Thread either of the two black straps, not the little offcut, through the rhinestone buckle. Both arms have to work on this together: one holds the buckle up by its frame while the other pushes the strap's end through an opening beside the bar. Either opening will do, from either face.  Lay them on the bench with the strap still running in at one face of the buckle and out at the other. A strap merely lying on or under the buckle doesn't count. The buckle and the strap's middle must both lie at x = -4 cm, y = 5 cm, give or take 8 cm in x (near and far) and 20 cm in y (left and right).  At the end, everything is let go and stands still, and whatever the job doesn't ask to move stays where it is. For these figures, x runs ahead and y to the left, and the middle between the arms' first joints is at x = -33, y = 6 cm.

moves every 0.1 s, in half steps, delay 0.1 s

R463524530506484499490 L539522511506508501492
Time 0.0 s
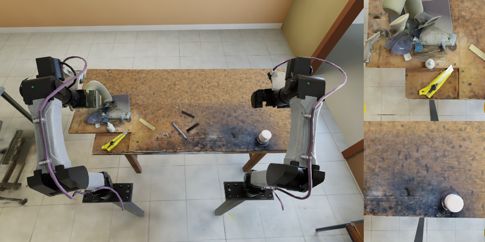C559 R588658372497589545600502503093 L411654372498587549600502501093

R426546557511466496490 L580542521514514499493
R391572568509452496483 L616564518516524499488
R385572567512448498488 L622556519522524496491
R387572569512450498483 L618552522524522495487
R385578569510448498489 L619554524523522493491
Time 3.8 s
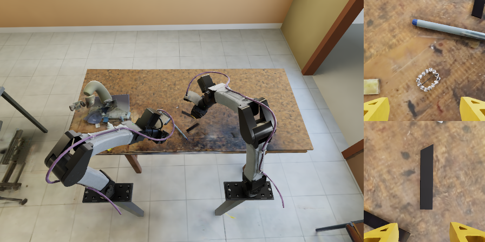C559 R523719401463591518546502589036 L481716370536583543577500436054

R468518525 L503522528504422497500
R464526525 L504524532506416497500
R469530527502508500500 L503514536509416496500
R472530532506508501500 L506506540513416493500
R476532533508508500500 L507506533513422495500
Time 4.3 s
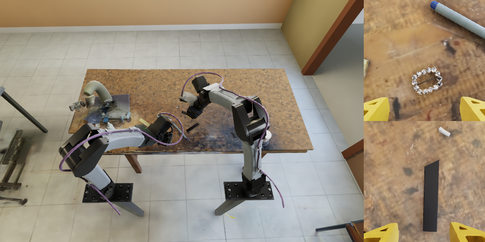C559 R517723403463592515545503589036 L483725370516585550594501467054

R479534531509508502500 L503514528512428498500
R487532525508508500500 L500516520508452500500
R492530522508506500500 L497514515507474503500
R497526517506506499500 L492508512507484503500
R500528512504506499500 L492506512507490505500
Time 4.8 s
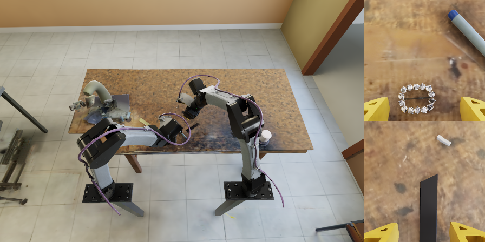C559 R514729405462591517546503589036 L486730372503584554600500494054

R503530506502506498500 L494508511507490505500
R505532503502506498500 L492508510505492505500
R504528501502506498500 L492504510505492505500
R506526501500506498500 L494500509507492503500
R506524499499506496500 L494500509507492503500
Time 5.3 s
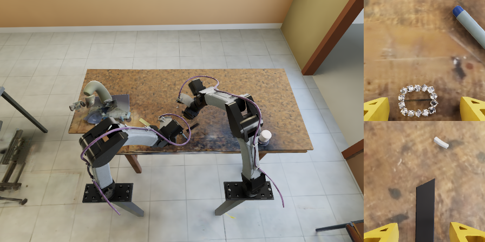C559 R513730406462591518546502589036 L485731372502584554600501495054

R506522499499506496500 L494500509505494503500
R506520499500506498500 L491500508505494505500
R506520501502506498500 L491500508505494505500
R506518499 L491500508505494505500
R504514501 L495500505503496504500
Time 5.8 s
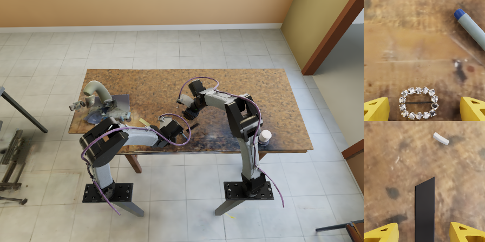C559 R514732406462591518547502588036 L485731373501583555600501497054

R502508502 L496500503
R502508498
R503506495
R503506493
R503506493
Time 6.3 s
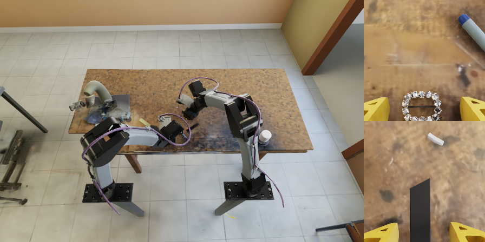C559 R514733407463591520548500588036 L485731374499582557600502498054

R503506493
R503506493
R503506493
R503506493
R503506493
R503506493496500499495 L500500498500500500495
R503506493496500499495 L500500500500500500495
R503506493496500499492 L500500500500500500492
R503506493497500496492 L500500500500500500492
R503506493497500496492 L500500500500500500492
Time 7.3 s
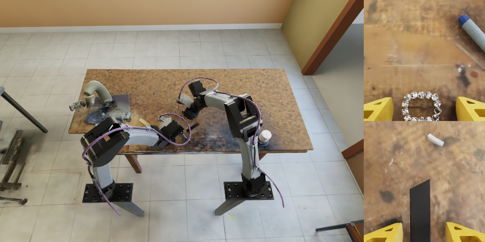C559 R514733407463590520548500588028 L485731374499582557600502498045

R505506493495500497492 L500500500500500500492
R503506493496500499492 L500500500500500500492
R505506493496500499492 L500500500500500500492
R505506495496500499492 L500502500500500500492
R505506495495500497494 L500502500500500500492
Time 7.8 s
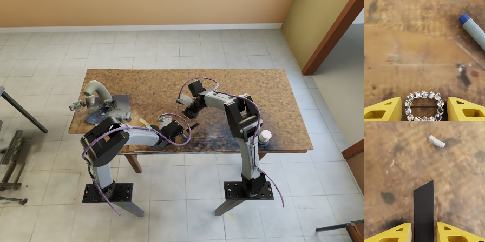C559 R513733407462590520548500588015 L485731374499583556600503498032

R505506495497500496494 L500500500500500500492
R506504497498500498495 L500500500500500500495
R503504495498500498506 L500500500500500500495
R500478498 L501474504500500500506
R496452501 L500450508
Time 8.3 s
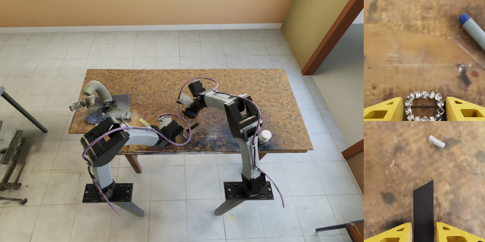C559 R513733407462590520548500588014 L485731374499583556600503498031

R494418501 L502404512
R487384509 L503364514
R483390516507498505500 L504380509505500493500
R483408518512500508500 L496420503
R486428513512500508500 L485470495
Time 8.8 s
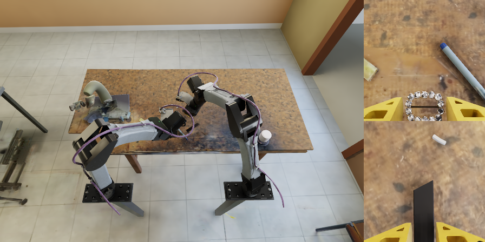C559 R514727405467593514548504588014 L487717376499582557600502498031

R487434515514500509500 L485490495
R483432520516500511500 L492486500
R480432524516500511500 L494484503
R482432524516500511500 L497484505
R484436522516498511500 L499484504
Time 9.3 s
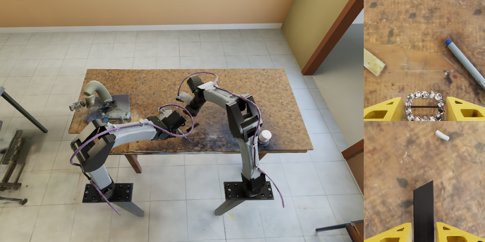C559 R515726404468594512548505587014 L486716375498583555600504498031

R489454514512498508500 L499486504
R491478508507498505500 L500494502
R495500505
R496510501
R496510501
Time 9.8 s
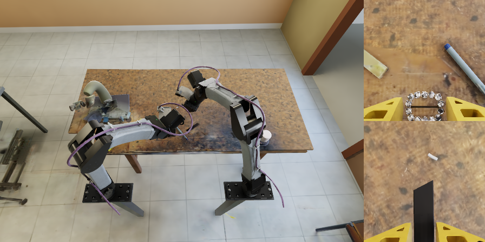C559 R513717407464591519548500588014 L485713375499583556600502498031

R498510500
R498510500
R498510500
R500510498
R500510498
R501510496
R502510498
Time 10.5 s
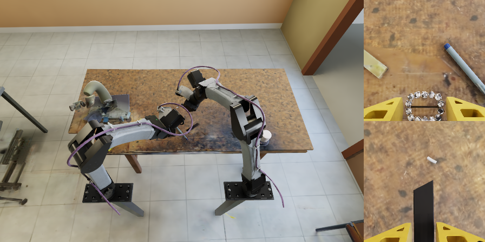C559 R512717407463591520548500588014 L485714375499583556600502498031

R501512496
R502510498
R502510498
R490496492506504511500 L516492499502540498500
R479480486517506523500 L532484498503580495500
R478472470520508529500 L529478494505598493500
R472440469527510535500 L532468496506602489500
R467418478534512540500 L531470492508602488500
R467422478534512540500 L528476484508602488500
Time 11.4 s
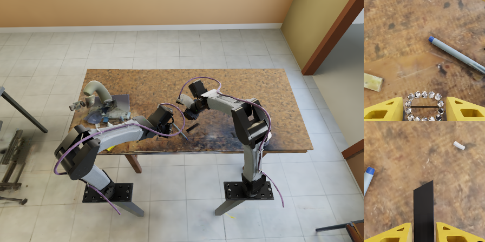C559 R512722398457587522549502587014 L484712375522583550591500459031

R470436473530512539500 L522478479506602489500
R472444471528512539500 L522478477506602487500
R474446470528514539500 L520476476505602485500
R472440473530514539500 L517474470503602485500
R471436475532514541500 L516470466503602485500
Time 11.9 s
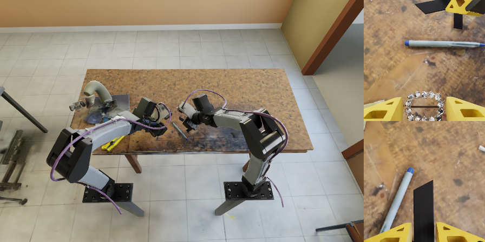C559 R509721386444576533552501585014 L482710374549581532558497418031

R473434479532516541500 L516470468501602485500
R476436480532518541500 L513480463497600486500
R478436482532518541500 L510486457494598489500
R478434482533520543500 L509486451491598487500
R480430483535520542500 L510484449489596488500
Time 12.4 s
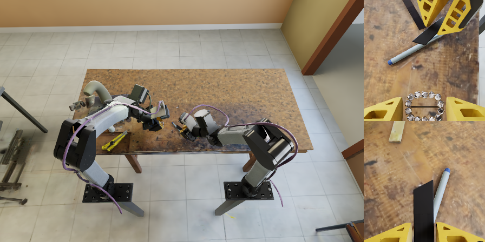C559 R505720375434564540553502585014 L482705375562578507512499401031

R480428483535522544500 L510486445489596488500
R481424485535522546500 L507488442486594489500
R478438482531520543500 L510492449486588489500
R478454480524520538500 L516494458484582489500
R481468496515516524500 L521496461484554491500
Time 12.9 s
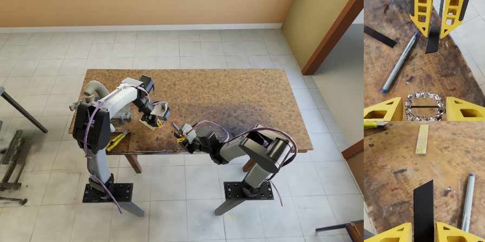C559 R502719364426547548555500584015 L484702375558577476457504410031

R488474511506514511500 L525498460482526493500
R490458531506514511500 L522498455479510496500
R486450533507512513500 L519496462479506498500
R488450531507512513500 L514496467479504498500
R493456526507512513500 L512496467479502498500
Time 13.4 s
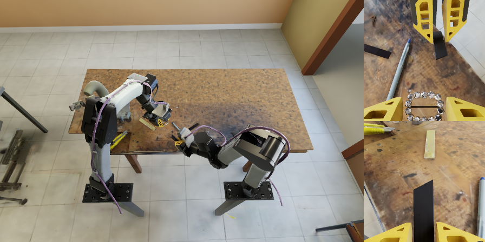C559 R499719361425543550556500583015 L486703375554577466441506420031

R496462523506512511500 L512496469481502498500
R496462523506512511500 L512496469481502498500
R496462523506512511500 L511498471481502498500
R496462523506510511500 L508500478485502499500
R496464519506508509500 L504502489490500500500
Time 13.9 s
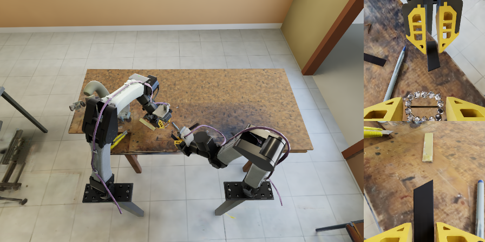C559 R498718362425542552557501582015 L487702372555574461440502420031

R497468515506506509500
R498480511503504506500
R501494506
R501498504
hold
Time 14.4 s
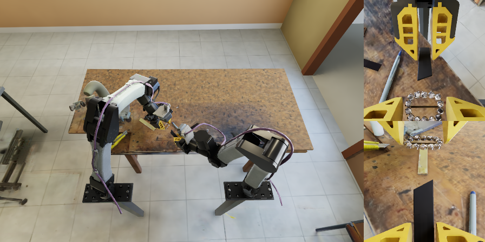C559 R498714364425538555560501580015 L488702371555572458440499420031

hold
R496494503
R493492503
R491490506500500502500
R491492504
R493498503
R495498505498500498500
R499504504
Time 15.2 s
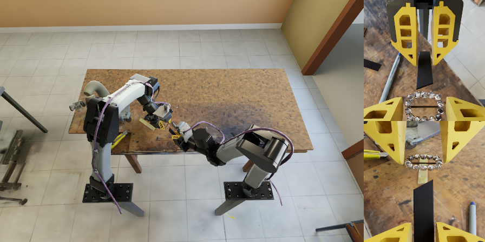C559 R495711365424535556560501580015 L488702371555572458440499420031

R502508500
R501510496
R503510495
R504510497
R504510497
R502508498
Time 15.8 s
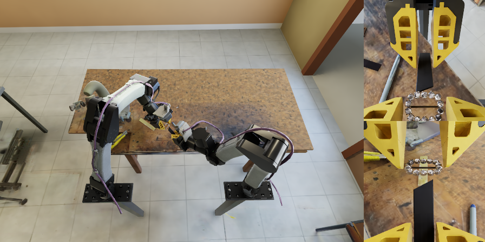C559 R495711366425535556560501580014 L488702371555572458440499420031

R502506498
hold
hold
hold
hold
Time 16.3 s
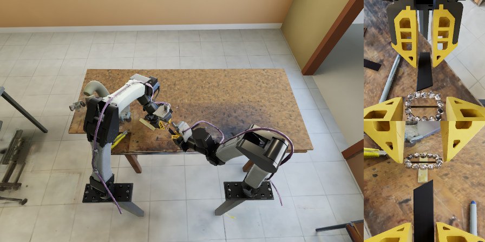C559 R495712365425537555560502580014 L488702371555572458440499420031

R496496501498500502500
R493492503
R491488506
R489486506501500504500
R489488506
R491492506
R489490508
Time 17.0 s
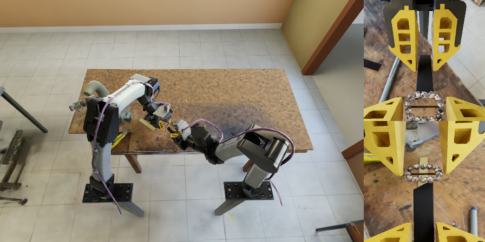C559 R494710366425536555560503580014 L488702371555572458440499420031

R489492508
R489492506
R489494506
R489496506
R487496509
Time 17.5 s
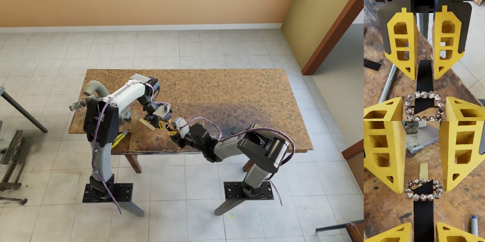C559 R492708368424535556560503580014 L488702371555573458440499420031

R487496509
R489496508
R493502505
R494504503
R496504501
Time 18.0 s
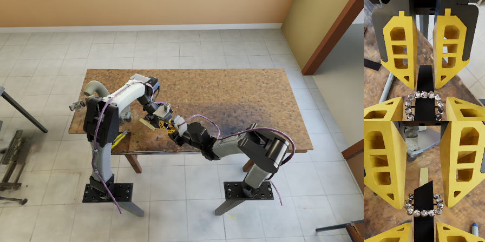C559 R490706369424535556560503580014 L488702371555573458440499420031

R496504501
R496504501
R498504502
R498506500
R498506500
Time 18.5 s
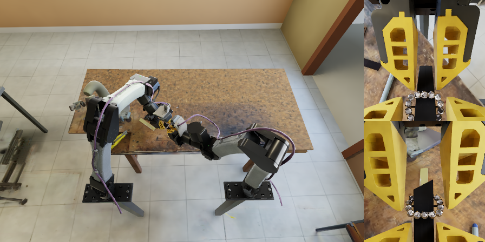C559 R490706370425535556560503580014 L488702371555573459440500420031

R498506500
R498504500
R498504500
R500506500
R500504500
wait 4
L500500500500500500516
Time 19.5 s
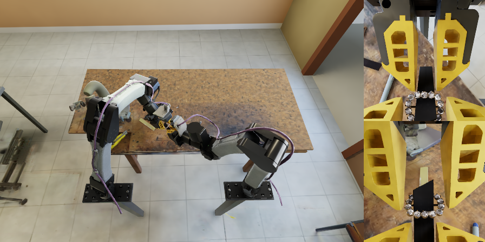C559 R490706370425536555560503580014 L488702371555573459440500420031

L500500498500500500516
L500500498500500500510
hold
hold
hold
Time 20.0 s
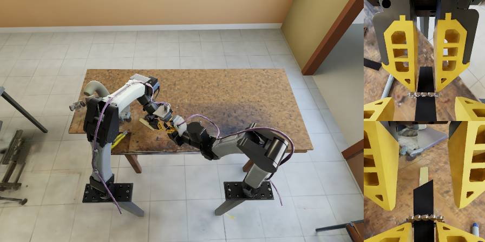C559 R490706370425535555560503580014 L488702371555573459440500420045

L486482513497482505500
L472466526494466511500
R493522507497500494500 L453448530495440515500
R484544513496500491500 L435430531497420517500
R477562517493498487500 L416422510501410518500
R475564517496498489500 L411426495501406518500
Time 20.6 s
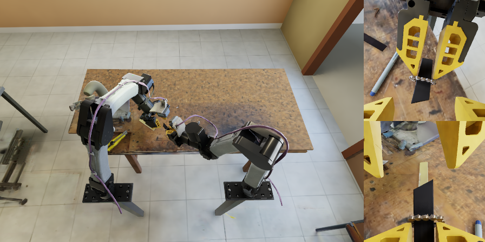C559 R488711370426539555560503580014 L482698373558575470463492408046

R479562516496498489500 L412444478500408518500
R480562514498498488500 L413456474498410519500
R494564503493498485500 L428464477501428514500
R507566495490498480500 L444470482504446509500
R527558481484498472500 L464482495505466505500
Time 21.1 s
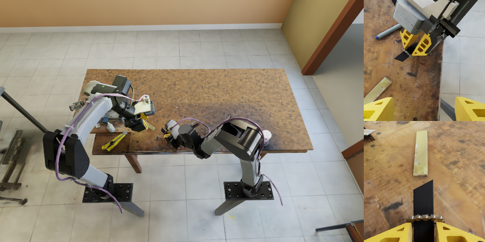C559 R486726372430549552560503580014 L467687365557582498511490401046

R541558470476498462500 L478492504505480503500
R553554459468498451500 L486496511504486501500
R569558448458498439500 L488496511506490501500
R555540459460498441500 L488496511506492501500
R536516475463498446500 L488496511506492501500
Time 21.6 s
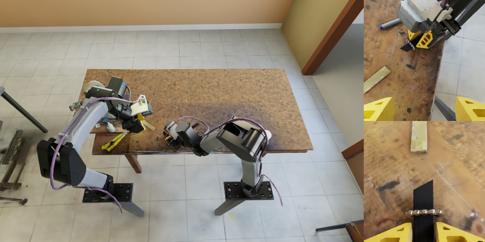C559 R488730371438564546561503579014 L464686364556583502520489403046

R532516477471498457500 L491494508506494499500
R538518474479498467500 L495494505506496499500
R539522472485498476500 L498494502
R536520475488496482500
R534518475490498482500
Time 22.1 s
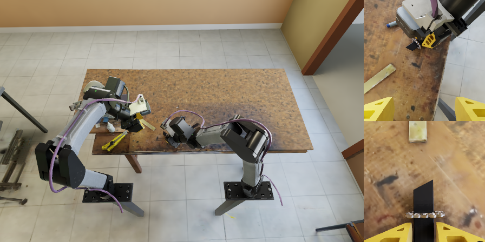C559 R488730371447575539561502579014 L463685365556583506523492403046

R534518475490496482500
R530518478491498483500
R527518482491498485500
R516510487494498491500
R509502492
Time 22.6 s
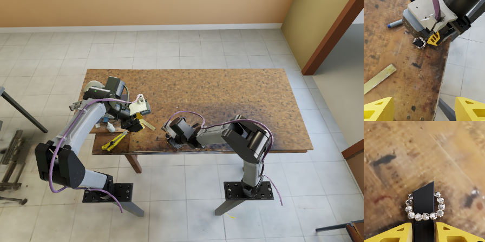C559 R492732368452580535560501580014 L463685365556583507523492403046

R505502495
hold
hold
hold
R500502500500500500514
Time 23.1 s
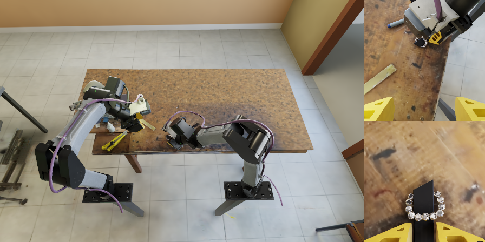C559 R492732368453581534560501580014 L463685365556583507523492403046

R500502500500500500510
R500500500502500502505
R496496503
R496496503
R495496505
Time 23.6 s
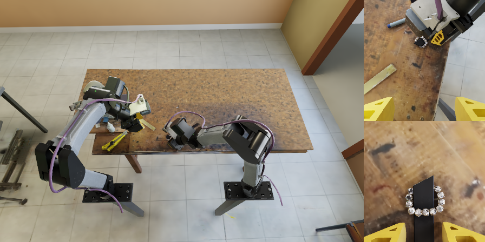C559 R493732367454582534560501580024 L463685365556583507523492403046

R495496505
R509488494498500498500
R521478484495500495500
R530444476495500493500
R533412473495500493500
R523390483500500500500
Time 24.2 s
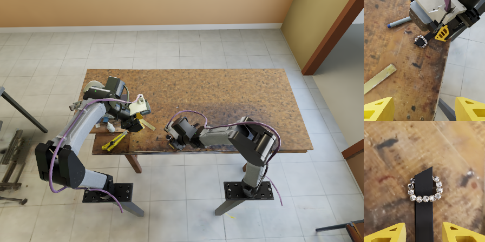C559 R496728365454583533560501580024 L463685365556583507523492403046

R509382494503500506500
R498416502
R494452503
R498484500
R498494500
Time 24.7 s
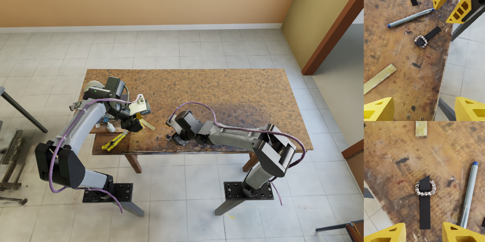C559 R498712364452580535560501580024 L463685365556583507523492403046

R494488503
R493486505
R491486506
R493490505
R496496503
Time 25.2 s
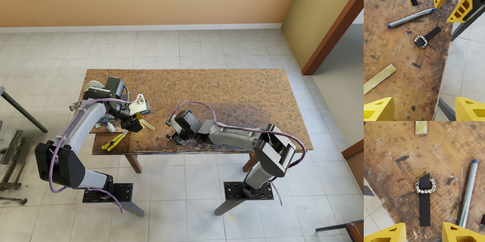C559 R498711364452581535560501580024 L463685365556583507523492403046

hold
hold
hold
hold
hold
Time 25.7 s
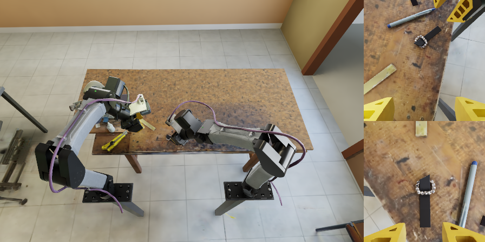C559 R498710364452581535560501580024 L463685365556583507523492403046

hold
hold
hold
hold
hold
